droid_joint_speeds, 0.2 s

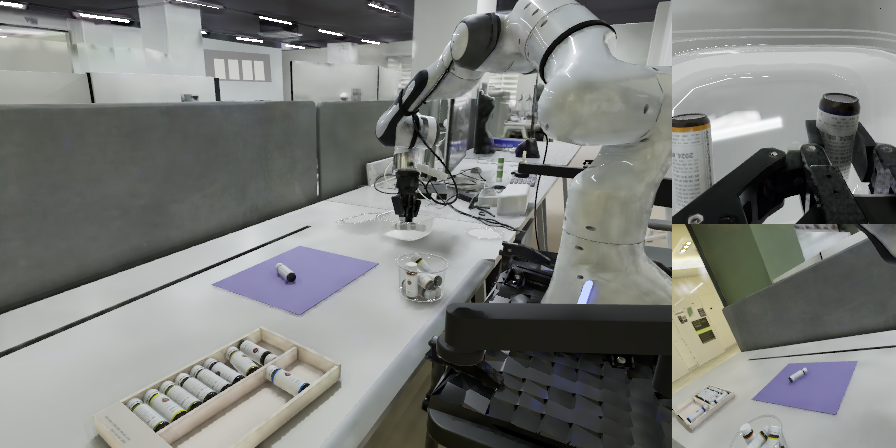R joints -45 56 4 -77 5 114 -37, 492 -415 40, -16 31 -94, 19 94 28, 24. Camera 20 758 417, 50 -82 -28, -85 -52 0

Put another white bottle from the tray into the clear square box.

[0.00, 0.00, 0.01, -0.01, 0.00, 0.02, -0.03, 1.00]
